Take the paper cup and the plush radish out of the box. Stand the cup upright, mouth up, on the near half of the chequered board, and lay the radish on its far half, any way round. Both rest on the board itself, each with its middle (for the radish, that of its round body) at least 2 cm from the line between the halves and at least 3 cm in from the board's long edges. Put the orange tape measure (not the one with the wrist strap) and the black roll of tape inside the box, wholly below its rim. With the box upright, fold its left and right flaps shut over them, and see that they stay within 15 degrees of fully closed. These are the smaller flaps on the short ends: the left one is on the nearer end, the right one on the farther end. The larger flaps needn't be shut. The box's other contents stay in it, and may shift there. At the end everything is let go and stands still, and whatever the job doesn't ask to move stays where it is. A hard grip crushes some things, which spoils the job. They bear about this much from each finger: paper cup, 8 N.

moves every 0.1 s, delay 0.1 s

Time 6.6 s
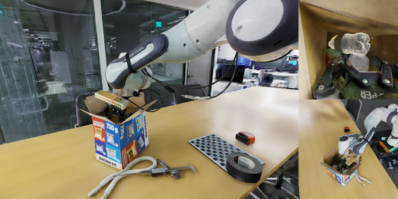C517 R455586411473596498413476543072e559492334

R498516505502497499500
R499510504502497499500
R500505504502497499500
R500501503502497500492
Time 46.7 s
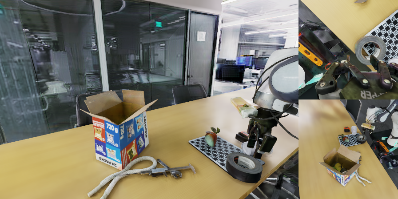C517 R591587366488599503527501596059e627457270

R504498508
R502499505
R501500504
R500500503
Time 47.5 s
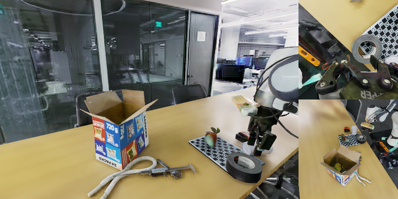C517 R592587368489599504528500596059e626456271

hold
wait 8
R498506500
R498513500
R498528501
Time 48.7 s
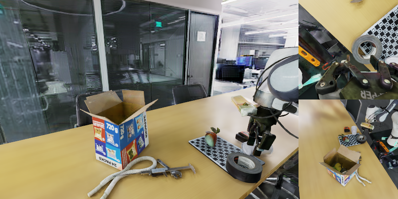C517 R591587368488599504528499596059e625456273

R499543500
R500551499
R502553499
R504548500
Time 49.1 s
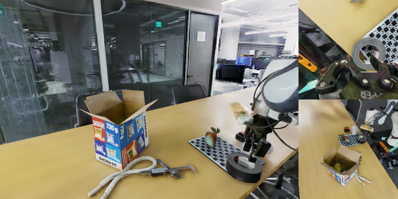C517 R589598369486599504528500596059e620455283

R506543500
R507538500
R508535500
R508529501
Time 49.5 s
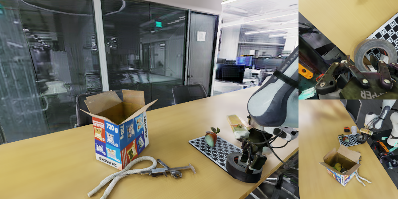C517 R588609368485599503529501596059e609455296

R509524503500499496500
R510516505500499496500
R510509505501499497500
R508504505501499498460
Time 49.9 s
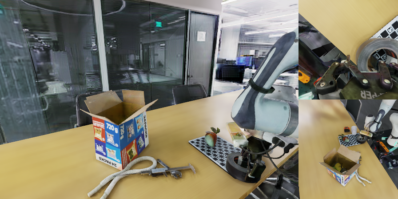C517 R590615368487599503528501596059e599456303

R505502503501499499460
R503500502501500499460
R502500501500500499460
R502500501500500499464
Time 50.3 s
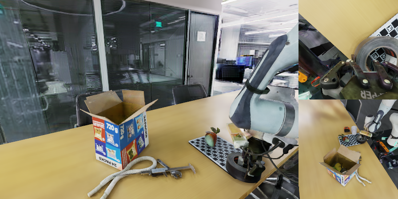C517 R590615369488599504528500596029e597456304

R501501499500500499471
R501501499499500499472
R501501499499500499472
hold
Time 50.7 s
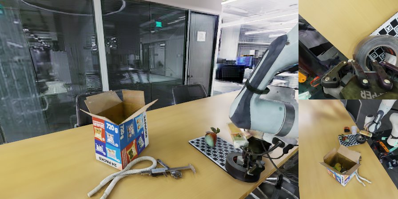C517 R591615369488599504528499596028e597456304

R501501498
R501501498
R501501498
R501501498
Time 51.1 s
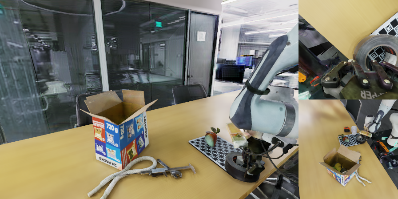C517 R591615369489599504528499596028e597456304

R501501498
R501501498
R500501498
R500501498
R500501498
R500501498
R500501498
R500494498
R500487498
R499469497
R494451497501502505490
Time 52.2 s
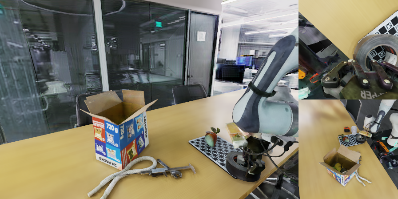C517 R593614369495600501526500597028e602456301

R492426499502503507490e591496411
R491403503504503509490
R491387507506503509490
R491381508507502508490
